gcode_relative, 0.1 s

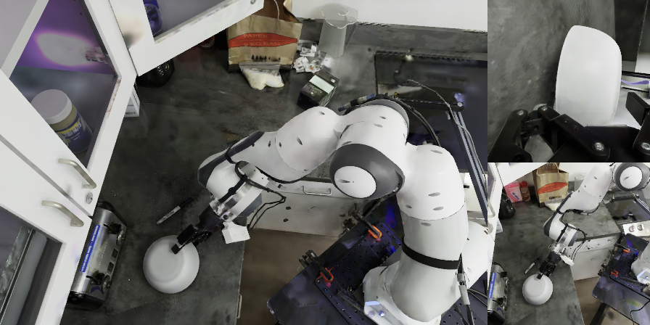R 465 390 61, 0 87 -48, 0 48 87, 88. Camera 151 417 1152, 35 -29 -89, -64 -77 0

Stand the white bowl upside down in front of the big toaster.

G91 G1 X-0.3 Y-13.6 Z2.0 A-3.2 B0.5 C-0.7 S87.8
